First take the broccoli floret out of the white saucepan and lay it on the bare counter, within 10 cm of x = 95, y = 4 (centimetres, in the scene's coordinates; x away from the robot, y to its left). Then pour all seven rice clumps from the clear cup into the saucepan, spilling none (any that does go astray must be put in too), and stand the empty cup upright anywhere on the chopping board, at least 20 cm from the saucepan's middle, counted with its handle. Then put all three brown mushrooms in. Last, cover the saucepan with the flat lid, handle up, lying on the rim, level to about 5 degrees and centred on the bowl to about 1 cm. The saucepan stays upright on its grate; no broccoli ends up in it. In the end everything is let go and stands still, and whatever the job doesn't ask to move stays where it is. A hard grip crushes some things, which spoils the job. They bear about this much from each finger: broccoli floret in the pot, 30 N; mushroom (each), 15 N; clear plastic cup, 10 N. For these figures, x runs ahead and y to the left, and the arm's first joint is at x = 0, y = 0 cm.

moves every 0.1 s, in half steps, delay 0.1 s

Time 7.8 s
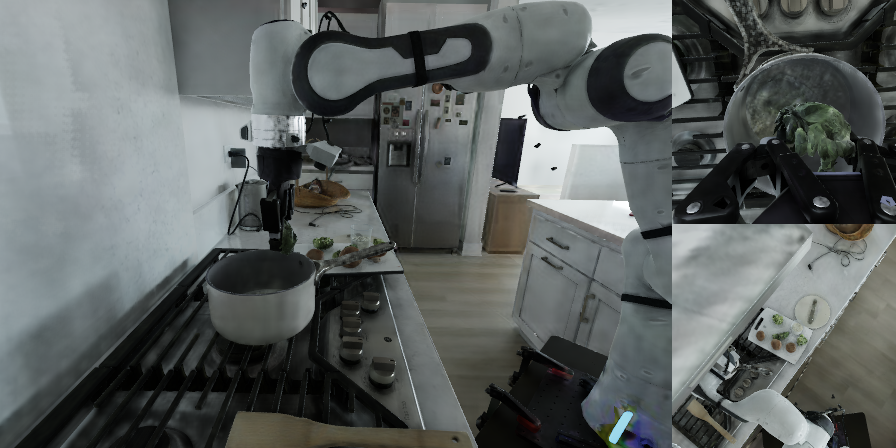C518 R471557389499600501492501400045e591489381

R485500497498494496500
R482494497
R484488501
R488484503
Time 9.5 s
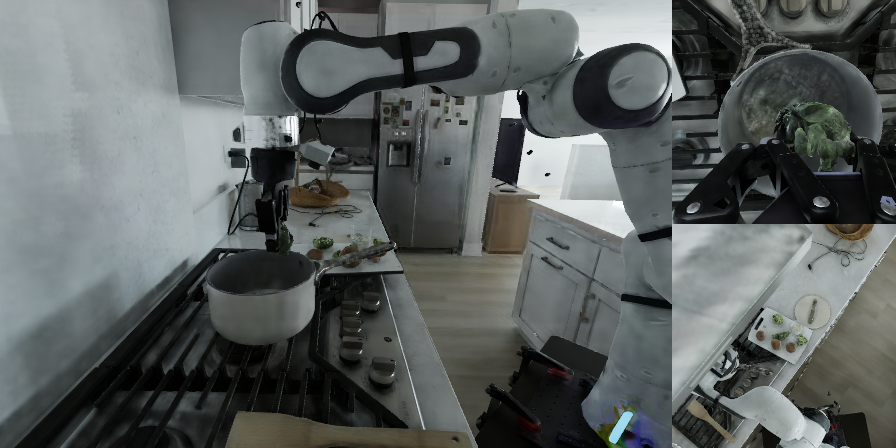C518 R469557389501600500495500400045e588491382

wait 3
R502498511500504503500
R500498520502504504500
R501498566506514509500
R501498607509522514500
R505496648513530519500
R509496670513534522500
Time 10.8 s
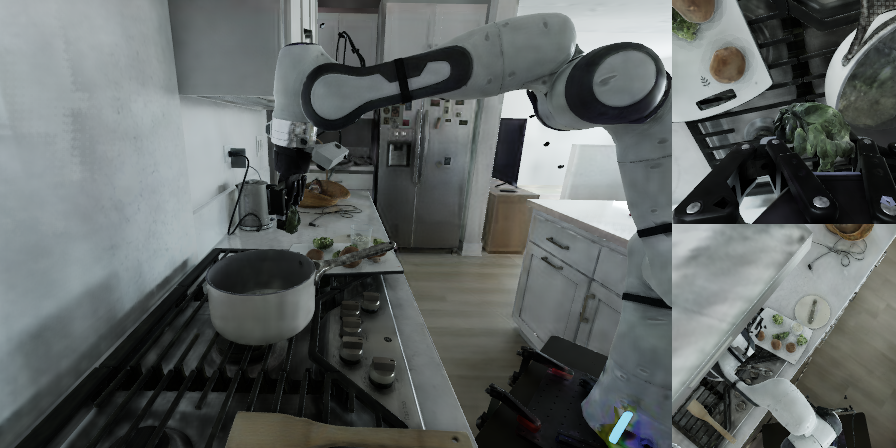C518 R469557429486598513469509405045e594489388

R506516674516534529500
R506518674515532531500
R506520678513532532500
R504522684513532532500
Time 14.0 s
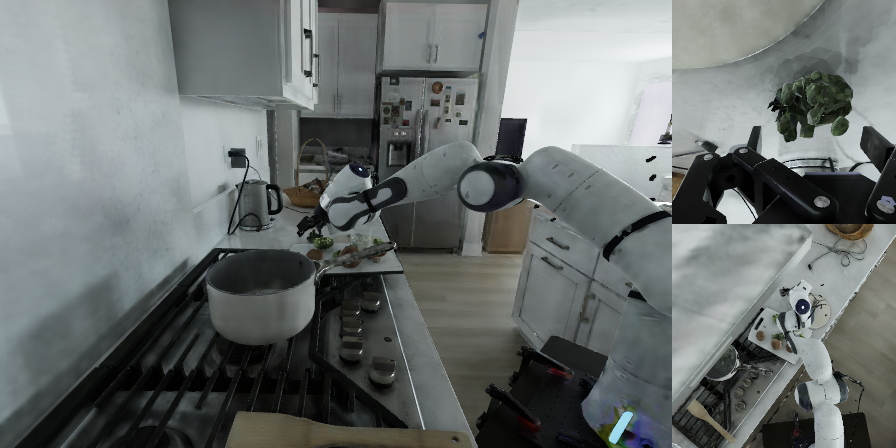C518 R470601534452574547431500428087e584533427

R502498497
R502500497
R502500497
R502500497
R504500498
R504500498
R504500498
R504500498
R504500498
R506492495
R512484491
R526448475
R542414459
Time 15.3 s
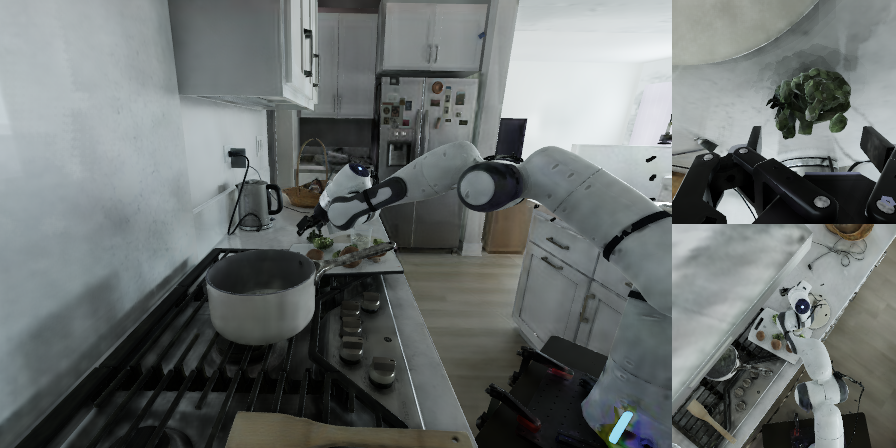C518 R470600534452574546431500428087e584530426

R565386436500506500500
R584372416500510500500
R609378389499518502500
R626388366499526502500
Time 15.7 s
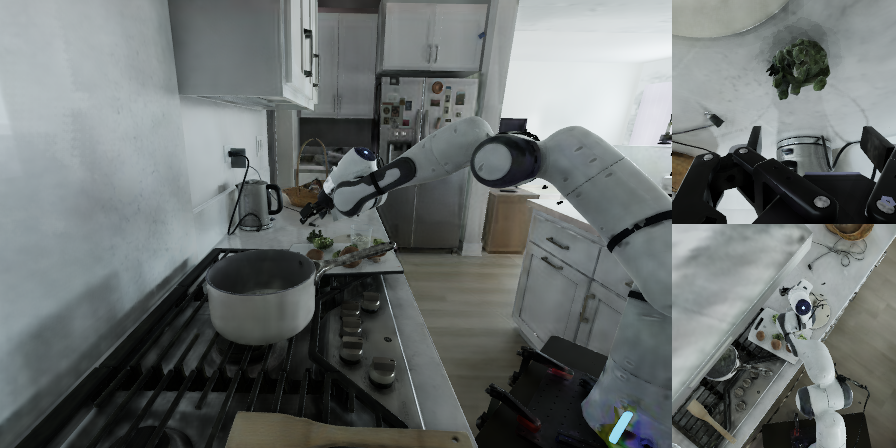C518 R476582528452573549429501429087e589513418

R642426344497530500500
R658474323496530499500
R669526307493530500500
R668558308491528498500
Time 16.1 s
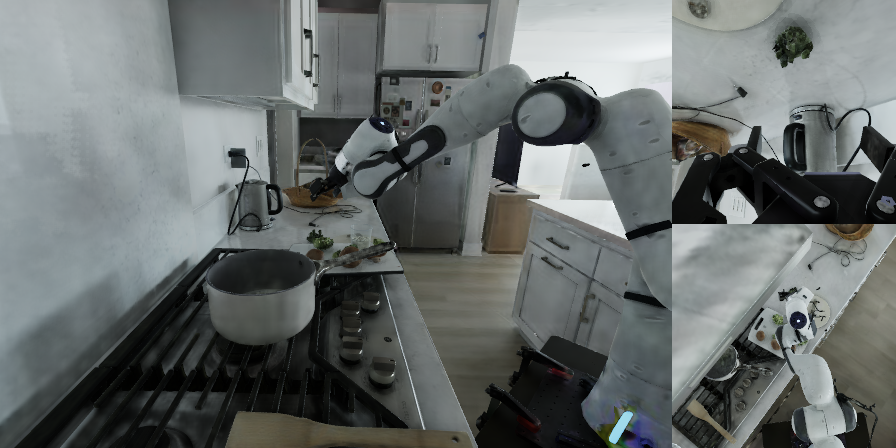C518 R490562511458569559420503440087e597492400

R636570339489520502500
R615548347490514507500
R592518362494512511500
R565500391497508510500
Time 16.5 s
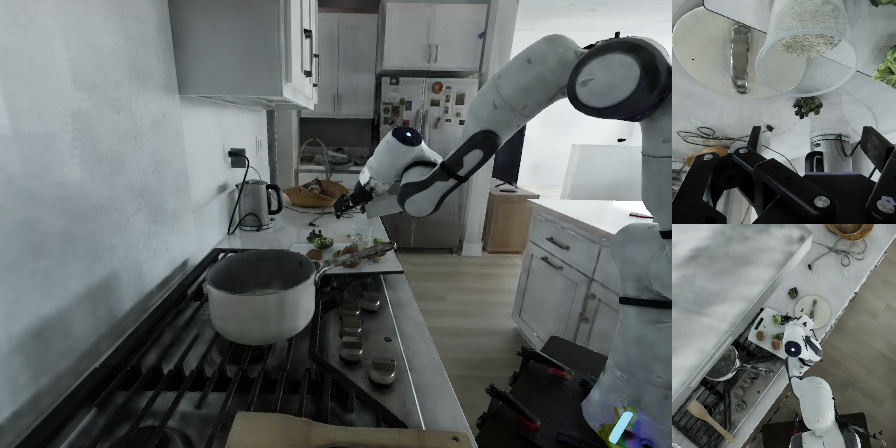C518 R510573491468572562414505449087e608481386

R557500398497506510500
R556504407497504508500
R543498428500502507500
R529490447498500509500
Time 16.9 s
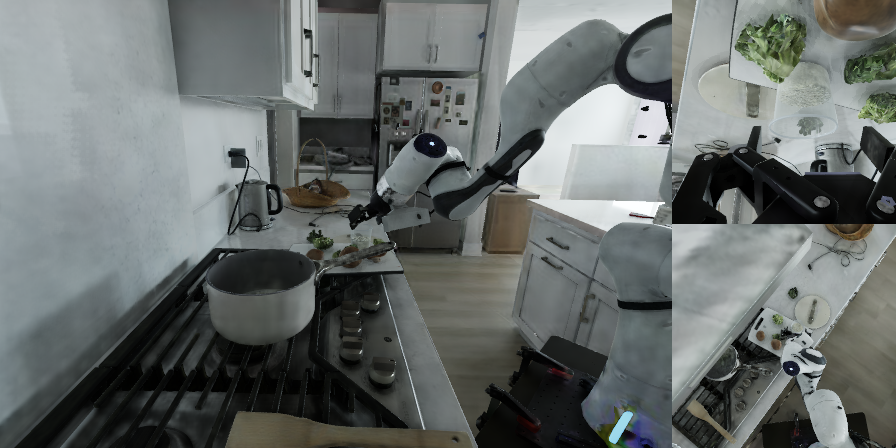C518 R519577477469572562412503452087e620477384

R513480469500500507500
R502476487502500507500
R494476495504500505500
R490476500504498505500
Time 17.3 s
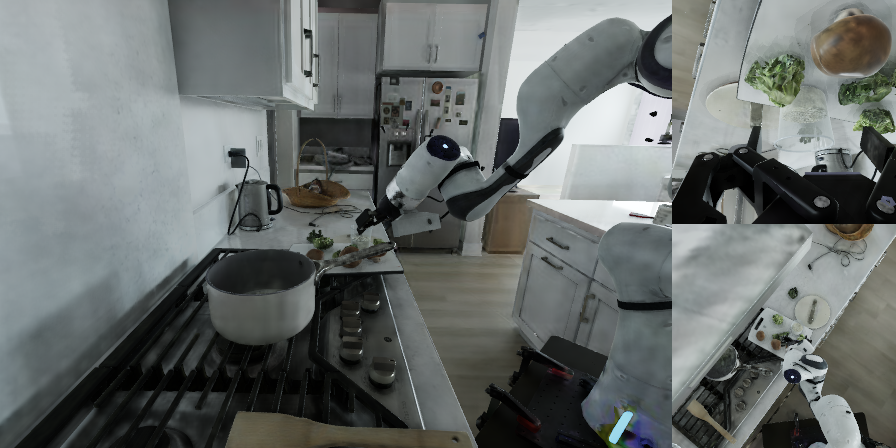C518 R522577473468573561412501452087e627476385

R489478502504498505500
R489476502505498504500
R490478503
R491480506
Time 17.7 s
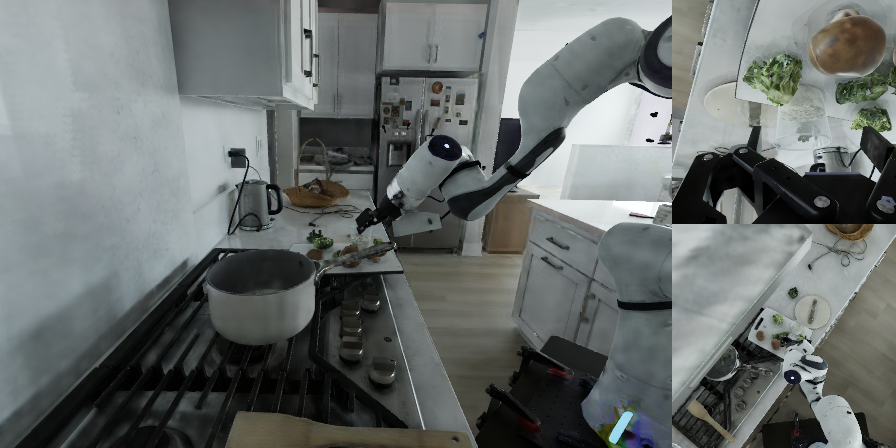C518 R521576473467572561413500452087e628476385

R492486507
R495492506
R496498505
hold
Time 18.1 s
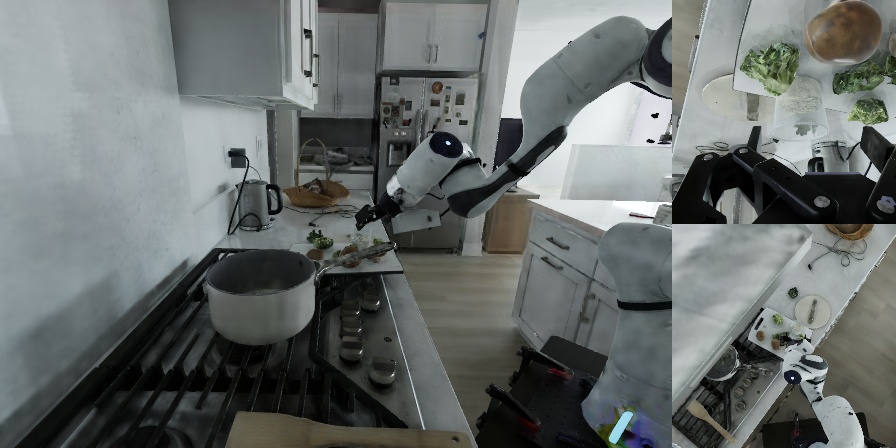C518 R521574473466571562413500451087e629476385

hold
R500504503
R500504503
R500504503
R500504503
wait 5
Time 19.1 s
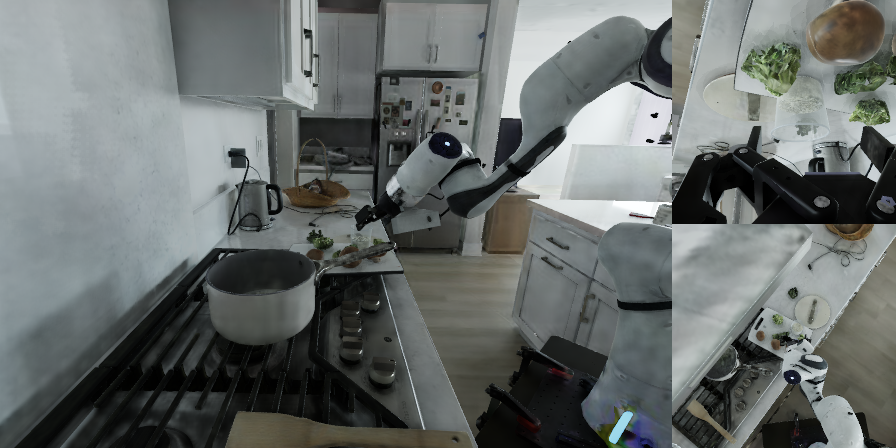C518 R521574474466571562412501452087e628476385

hold
hold
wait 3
R499502502500498503488
R496506505500494503488
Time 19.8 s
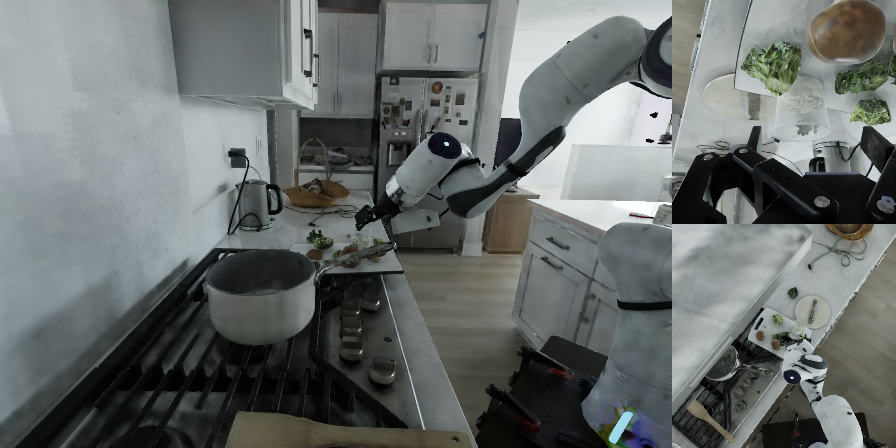C518 R521574474466571562412501452085e627476385

R490522520502486504490
R486538537504480505500
R478556553505484504500
R469568562504488501500
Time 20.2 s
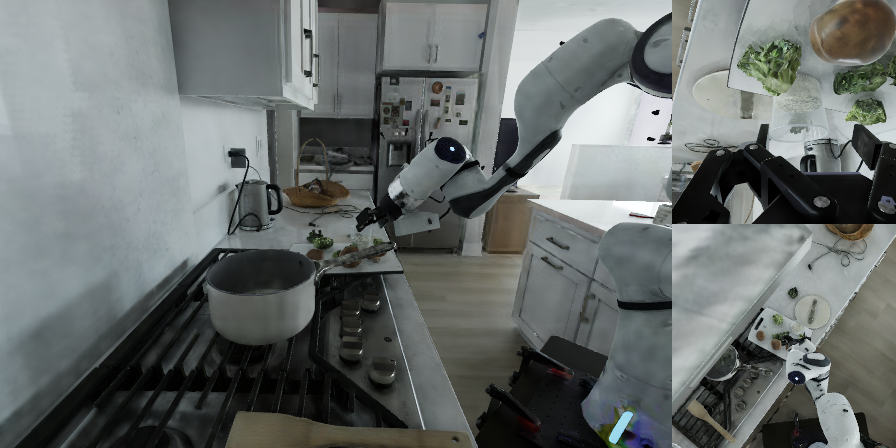C518 R520577477459568560417498445075e620477385

R460568558502494497500
R454564548
R459550532
R469532519
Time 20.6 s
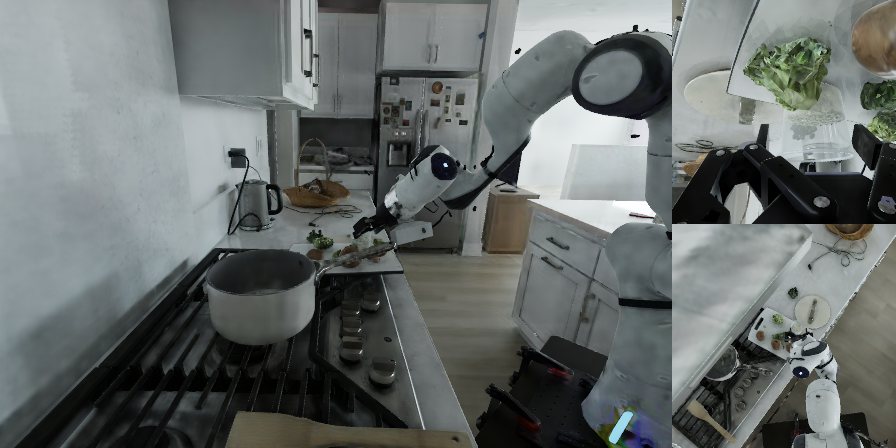C518 R517586484459568561417501444075e606482386

R480514510
R488502503
R493496500498498503488
R495496496498498503488
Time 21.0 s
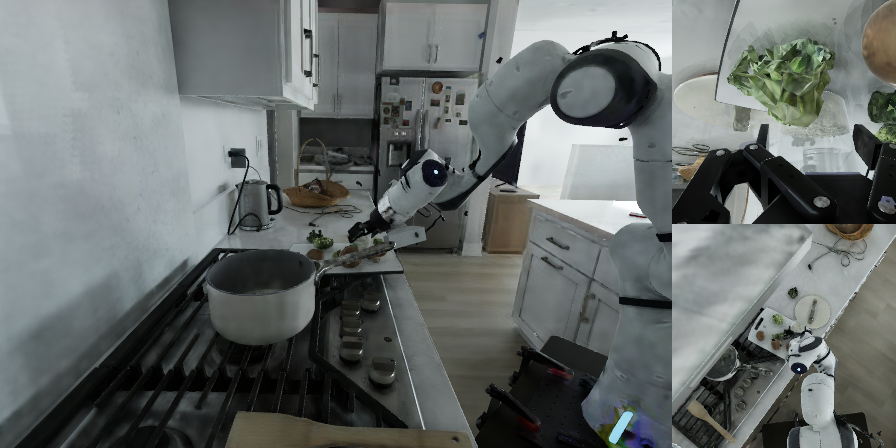C518 R515588486459568561417501444073e601485388

R496498495496498502489
R496496495
R498496496
R500496497
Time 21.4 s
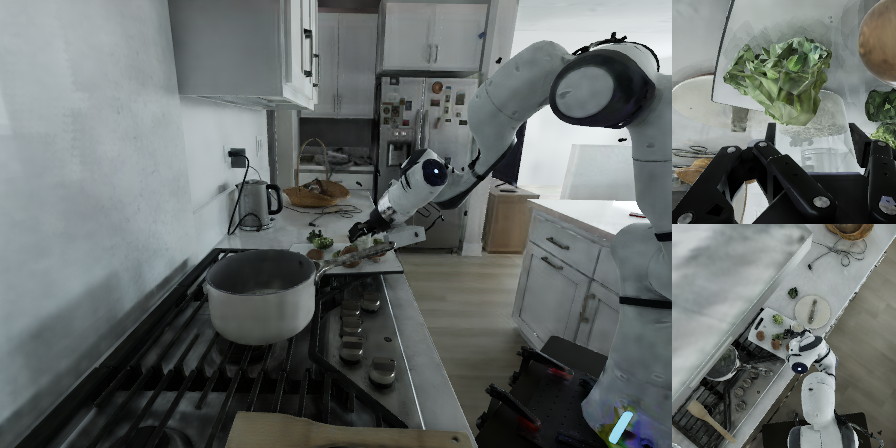C518 R514588485458568560418500443063e601485389

R500494500
R502490501
R502482501
R504476498
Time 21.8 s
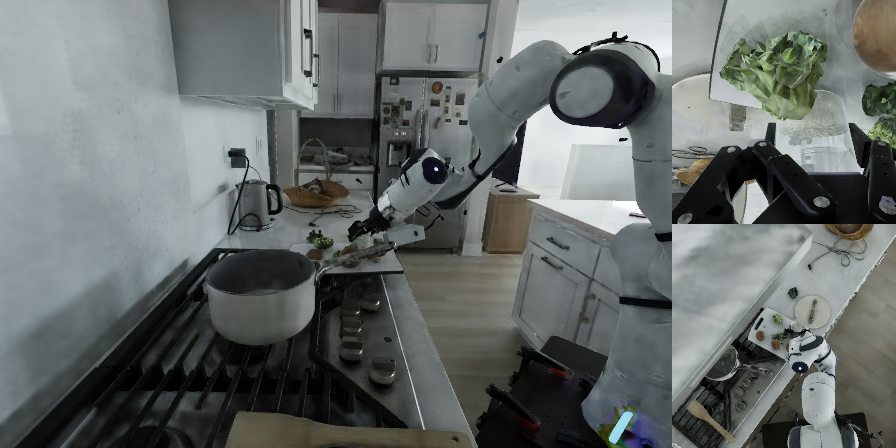C518 R514586486457568559418498443063e601485388

R504458495
R506442492506498502500
R505458494504500498500
R507478490499500494500
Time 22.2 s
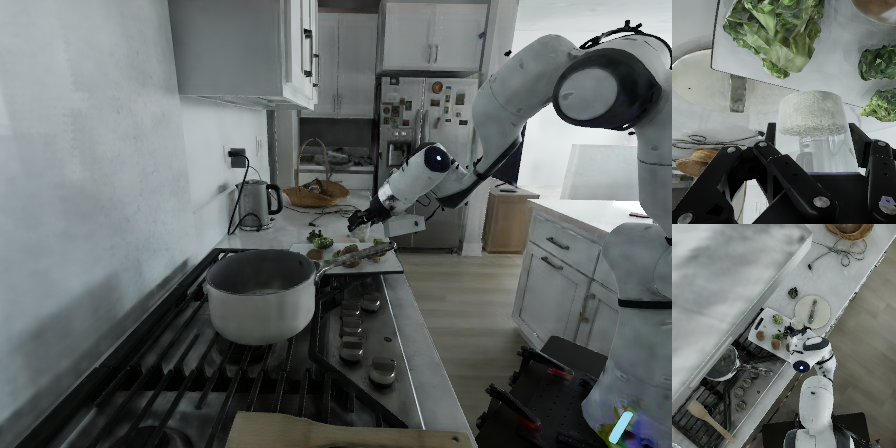C518 R513577487456566561418498443063e601484384

R513462489496500492500e611460522
R519436487494500491500e640452526
R526426482494500491500e643452521
R530420473495498494500e633456508
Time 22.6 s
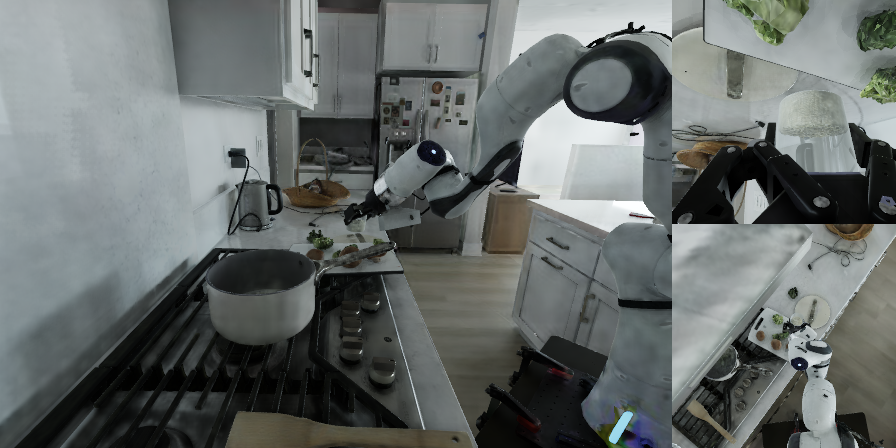C518 R510572490457566562417499444063e607481385

R532444467495496494500
R532476467495498494500
R527506470495500494500
R521518475495500494500
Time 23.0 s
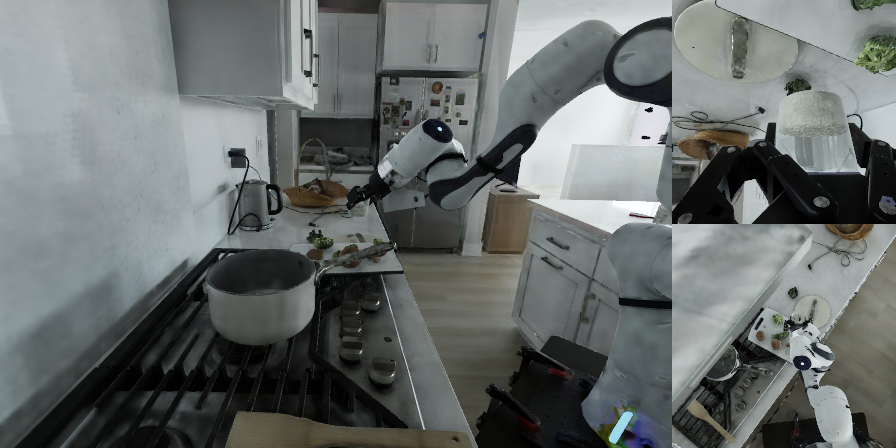C518 R512562488455566561418498442063e618478386

R517518480496500492500
R513516482498500493500
R512510484496502495500
R510504490
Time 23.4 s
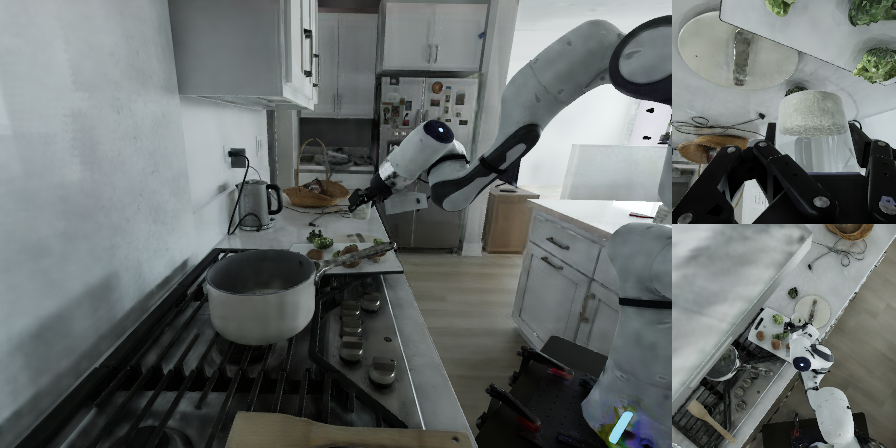C518 R513565486457568560418499443063e619477386

R508498496
R506496499
hold
hold
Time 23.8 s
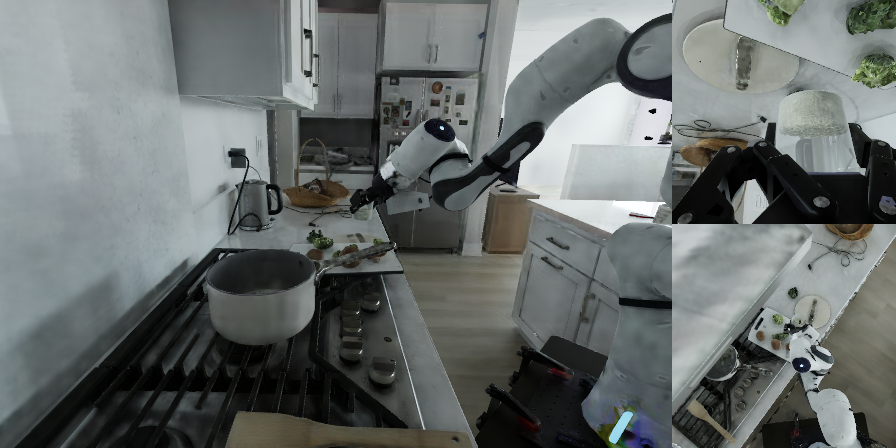C518 R515564485458568560418499443063e621477385

R498502503
R496502502
R496502502
R496502502
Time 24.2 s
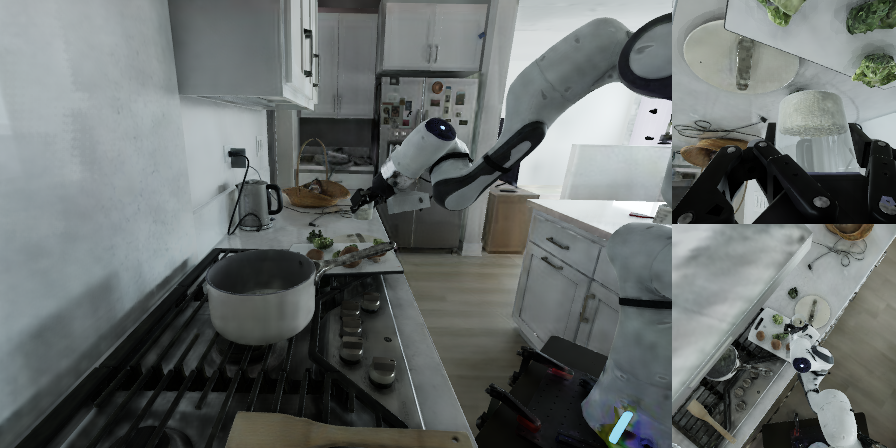C518 R515564485458568559418499443063e621477385

R498502503
R498502503
R498502503
R494496498
R489490492503498500500
R470462466506498499500
R454434441507496500500
R438402415510496500500
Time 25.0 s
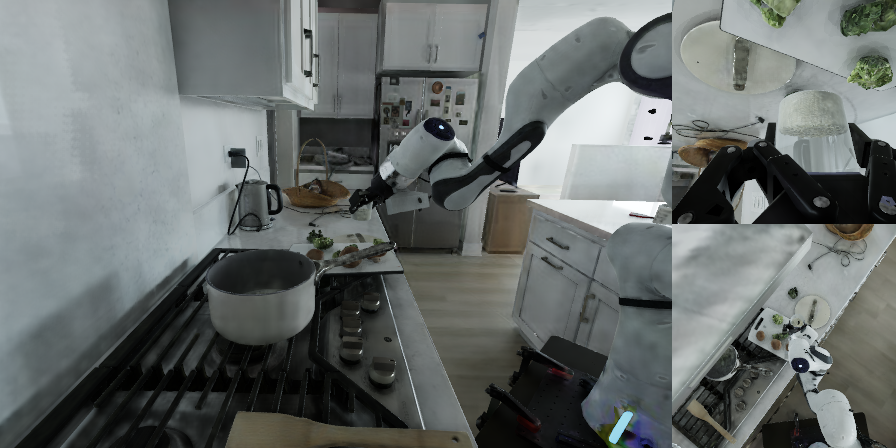C518 R512563482458569560419501442063e623476385

R430382399510496503500
R427382389516494502500
R427392387523492499500
R420420379536484492500
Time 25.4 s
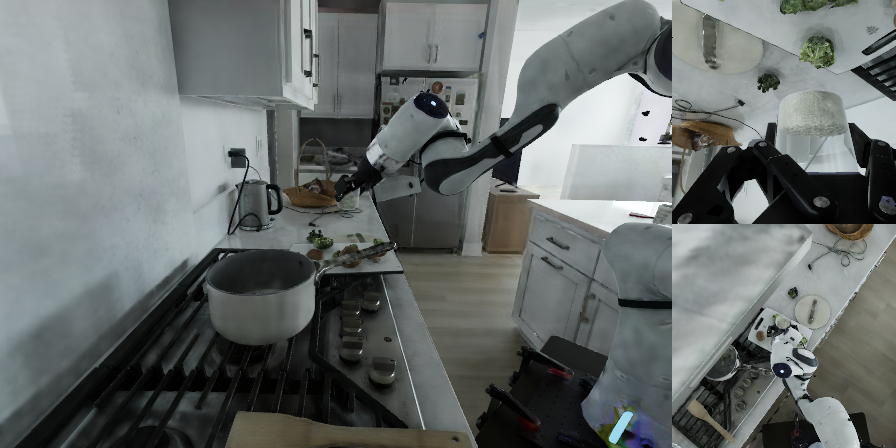C518 R500548465456565562422506438063e628475382

R410446372548476486500
R402466366557472483500
R395478366561470481500
R393490372564468477500
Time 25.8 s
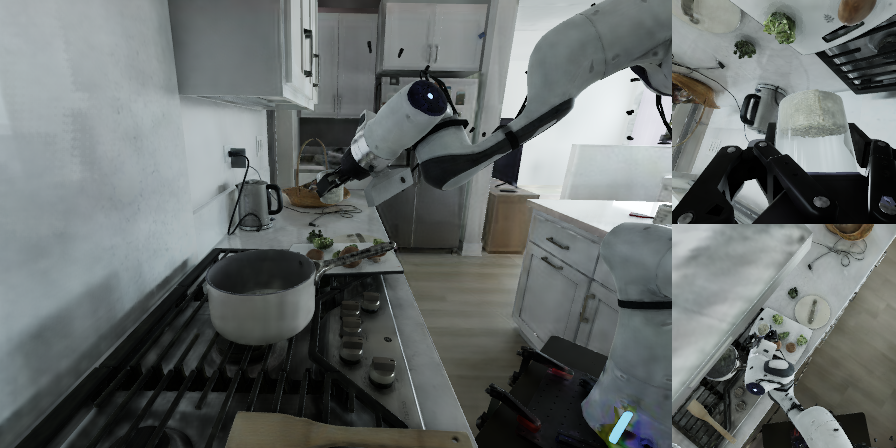C518 R488542444453553570434531432063e627475378

R389500378566468474500
R390516387571470468500
R390528389574470463500
R396532399575472459500
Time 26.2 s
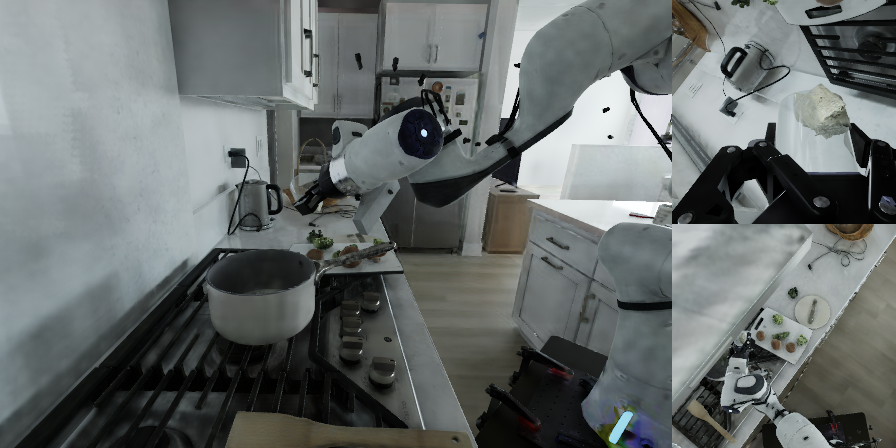C518 R476543424448537577452562438063e619476373

R401532405575472456500
R419524428567474453500
R435516447560476449500
R453506466553478445500
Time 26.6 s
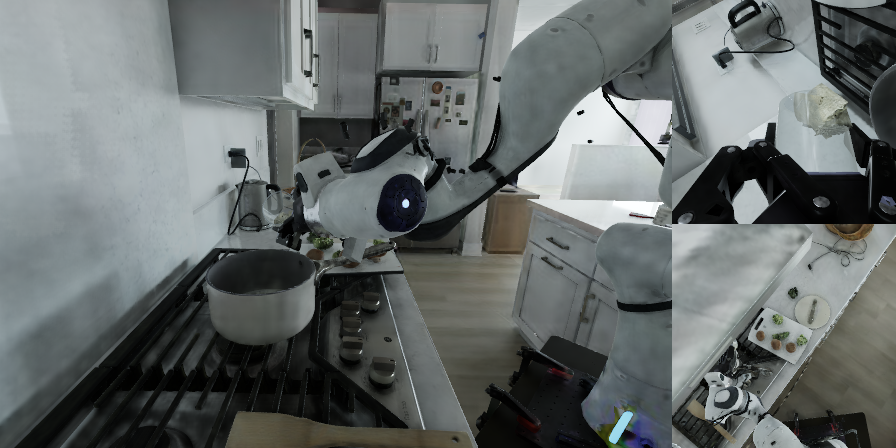C518 R466549411446525581479589459063e608479367

R466498475550478442500
R473494480548478441500
R475496479548480441500
R477498478547480443500
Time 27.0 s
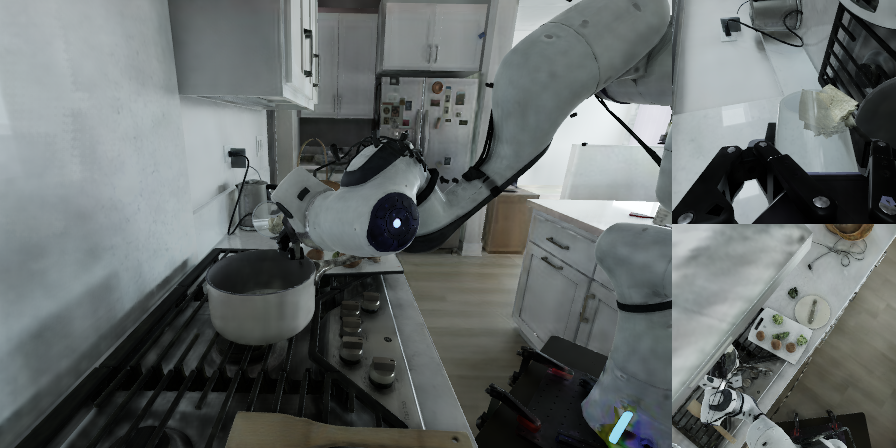C518 R464550408445523581511597480063e605481365

R477502478545480442500e480510497
R475502477545480442500e480510497
R474502481545482439500
R473500485544482440500
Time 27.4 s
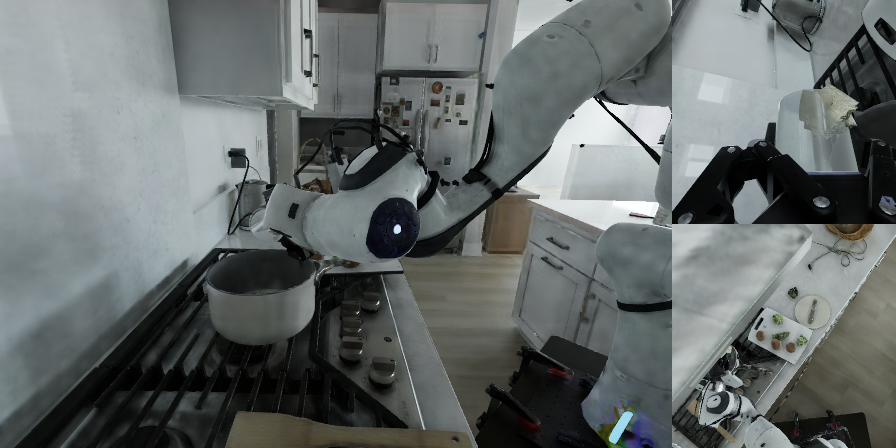C518 R463550405445522580542591504063e604481364

R475500487544482440500
R476502485543484442500
R477504483543484442500
R477506483540484445500
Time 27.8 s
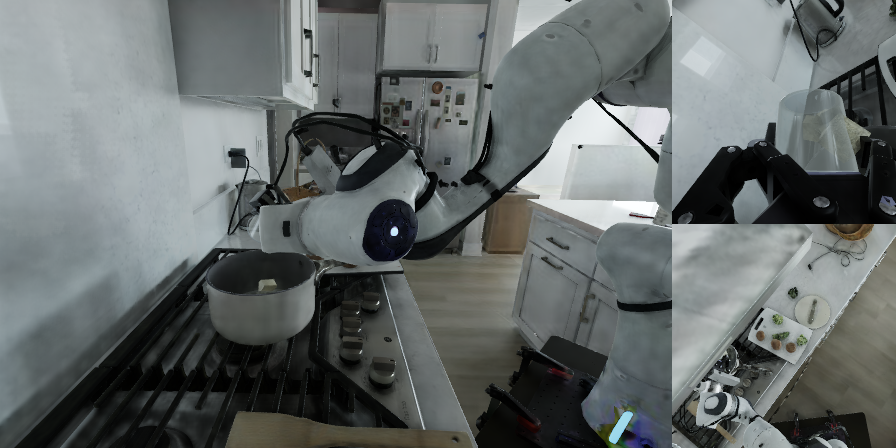C518 R462549403445521581566570527063e603482364

R477506483538484448500
R479506487528488461500
R483504490519492474500
R484504491509496487500
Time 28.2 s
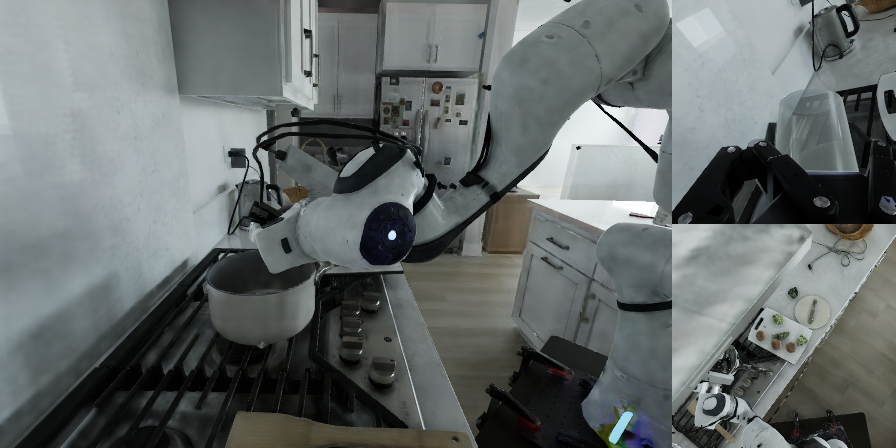C518 R461549402444521580578547542063e602482363

R484504491505498494500
R486504492
R485504494
R485506494
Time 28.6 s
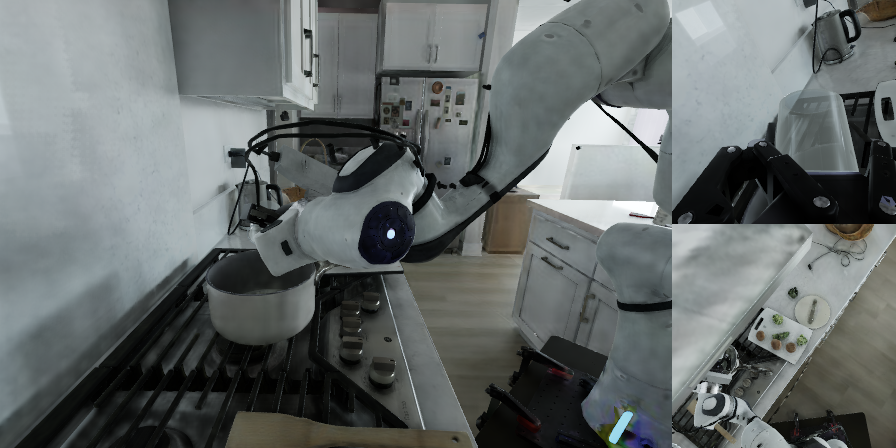C518 R461549402445521580579543543063e602482363

R485506494
R489504494
R494502498
hold
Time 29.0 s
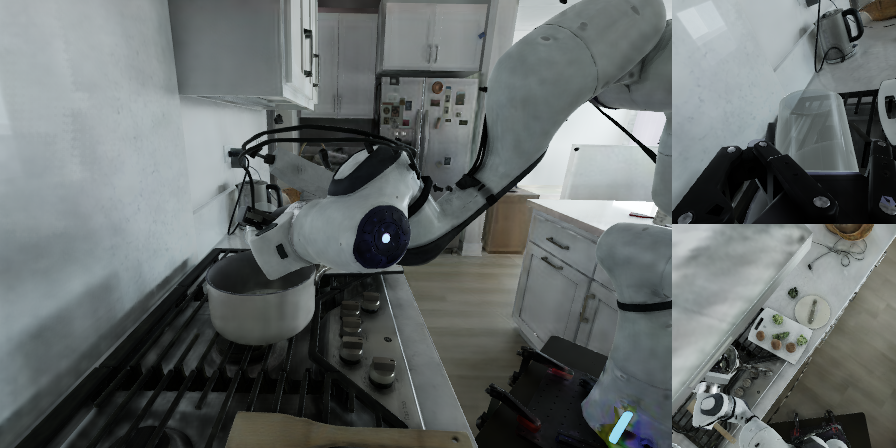C518 R459550401444521580579543544063e601483363

hold
R502498504
hold
hold
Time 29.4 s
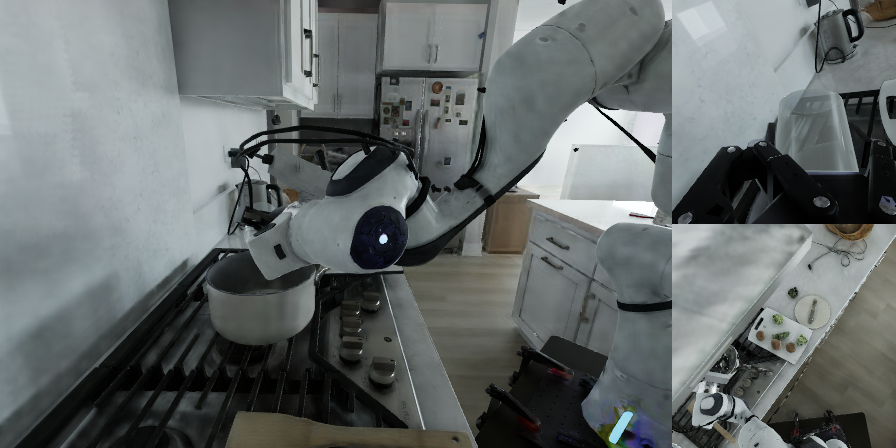C518 R459550401444521581579543543063e600483363

hold
hold
hold
R504498501495502506500
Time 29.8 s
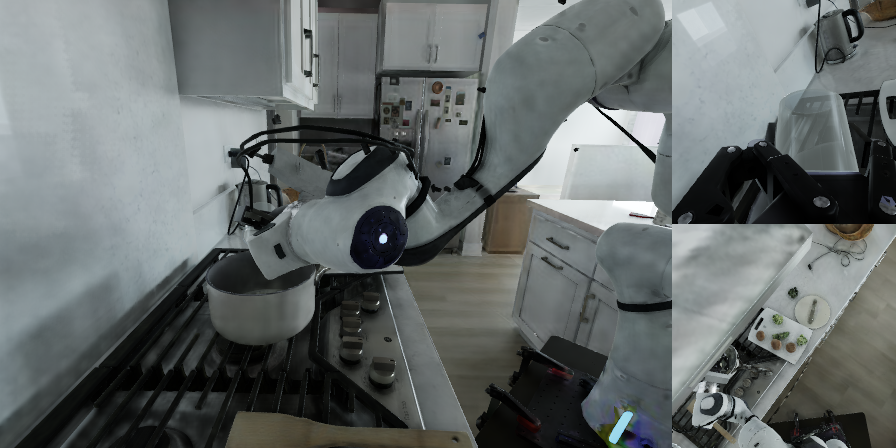C518 R459549401444521580579544543063e600483362

R506496505491504513500
R514486515472510534500
R519474524455516554500
R527462535438522574500
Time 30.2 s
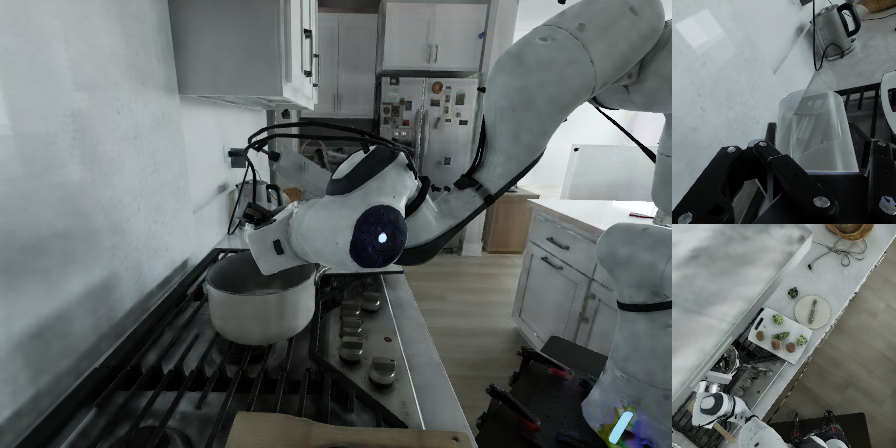C518 R459549403445521581574559534063e601482363

R533454539427524585500
R547460557420528592500
R561468572416532594500
R582486598414538590500
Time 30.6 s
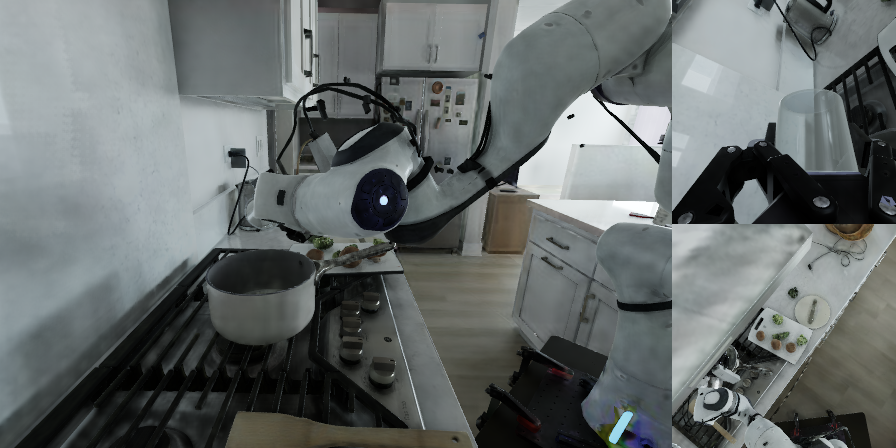C518 R462542411447525581539592497063e606480367

R596498613412542586500
R608506627410544585500
R613510630408546584500
R614512629410546582500
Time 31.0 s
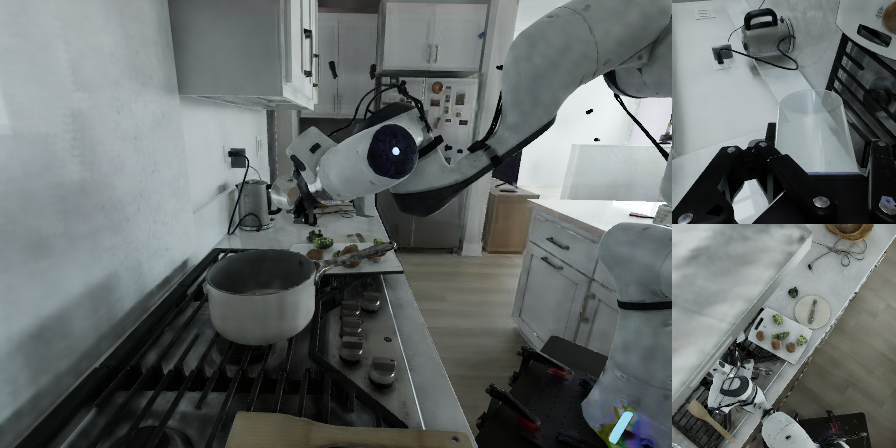C518 R474542431453538579490587452063e615477373

R613514623412546582500
R611528619421542571500
R609544615428540564500
R603566610439536549500
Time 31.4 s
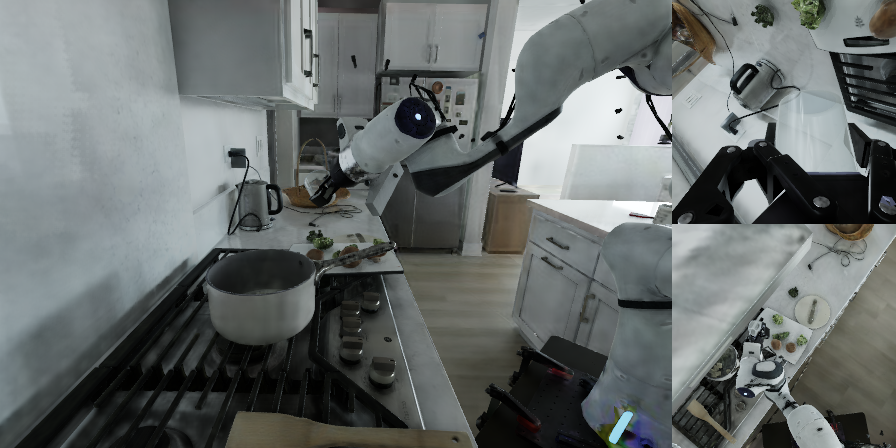C518 R489544453454551572447549431063e624475379

R598582607447534538500
R592592605453530530500
R587598608455530527500
R576604606459528525500
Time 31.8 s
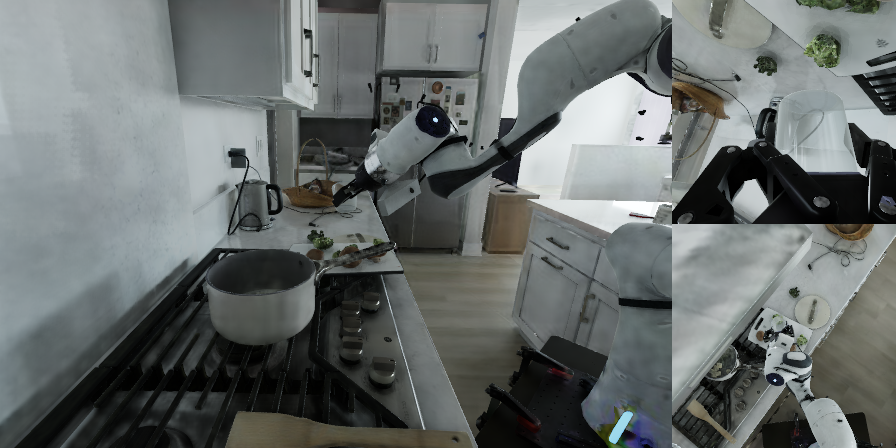C518 R504556471456561566427519434063e625476383

R569606603462526522500
R545612573472518514500
R526616549481510509500
R508614523491504506500
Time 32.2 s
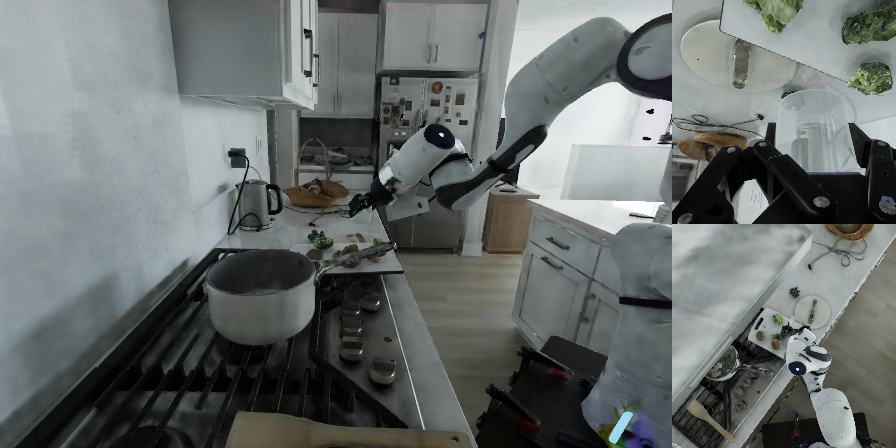C518 R515570484459568561418501443063e618478386

R494608511
R488584509e425534527
R486568509e443530530
R486546509
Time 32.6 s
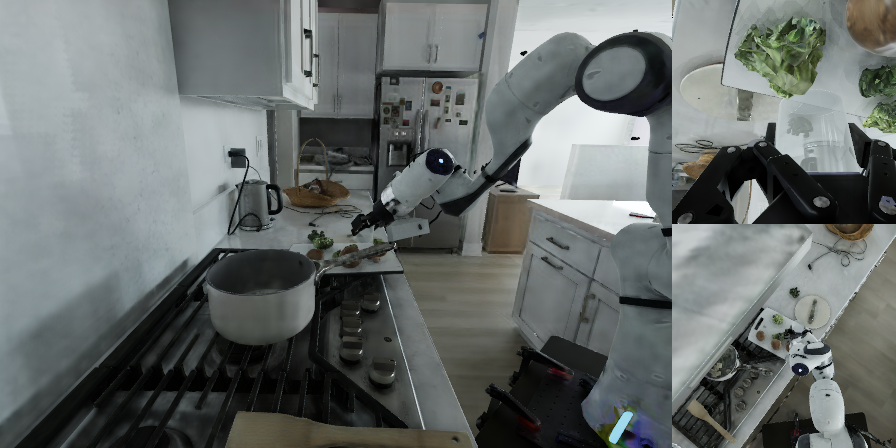C518 R515584484459568561417499444063e608481389

R490528510
R491512508
R494506505501494498500
R498504503500494497500
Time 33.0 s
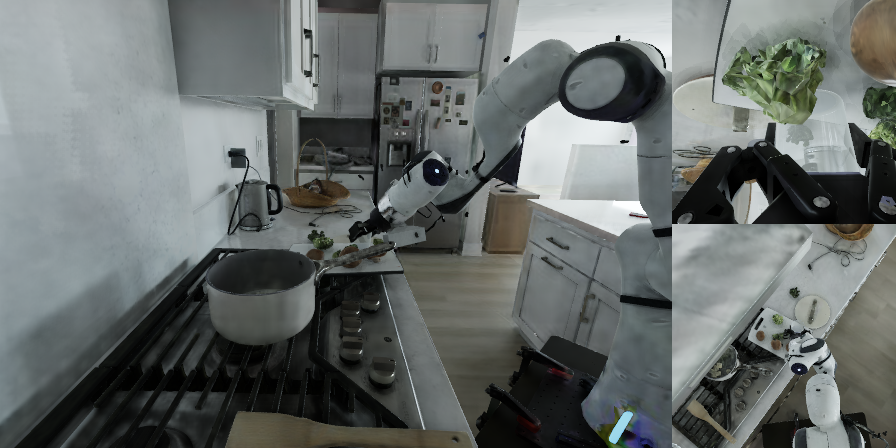C518 R514587486458568561417498445063e605483390

R499504502501494496500
R500506500501494496513
R500506500501494496513
R500504500500494497511
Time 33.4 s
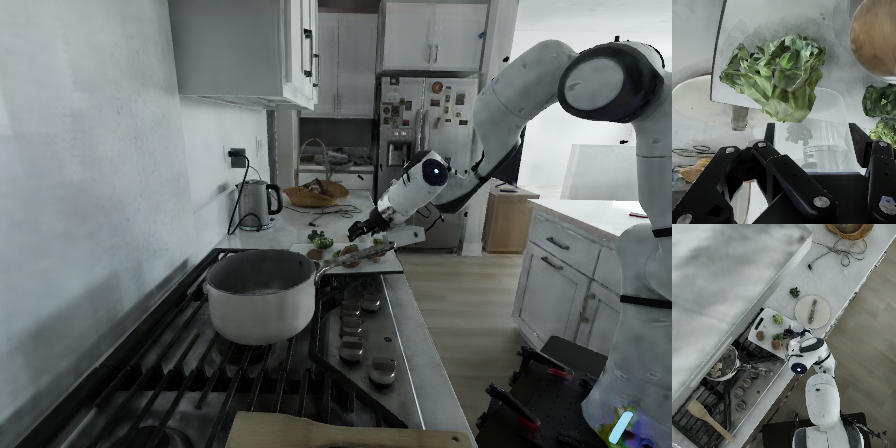C518 R514587486458568561417499444074e605484391

hold
hold
hold
hold
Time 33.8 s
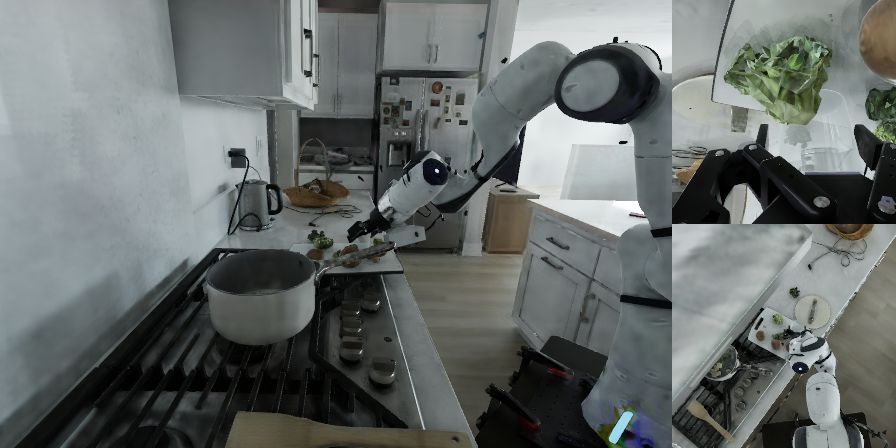C518 R514587486458568560418499443076e604484391

hold
hold
hold
hold
